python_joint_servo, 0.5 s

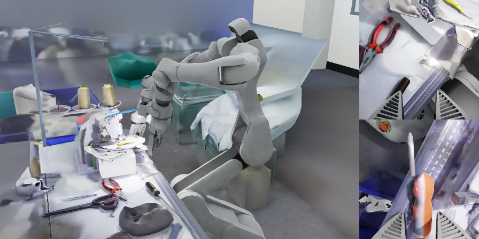R joints -53 -73 -40 -123 -40 -6 72, 319 -313 30, 30 -8 -95, 73 66 18, 46. L joints -40 78 115 -130 -130 61 32, 243 167 189, 14 -29 -95, -56 -81 17, 49. Base. Camera 339 1676 871, -13 -93 -34, -99 13 0
right.servo_j([-0.925, -1.268, -0.699, -2.142, -0.701, -0.106, 1.257])
right.gripper.move(0.046)
left.servo_j([-0.694, 1.369, 2.000, -2.269, -2.267, 1.062, 0.558])
left.gripper.move(0.049)
base.move(0.000, 0.000, 0.000)

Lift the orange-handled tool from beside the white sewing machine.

right.servo_j([-0.879, -1.270, -0.766, -2.126, -0.703, -0.111, 1.232])
left.gripper.move(0.050)
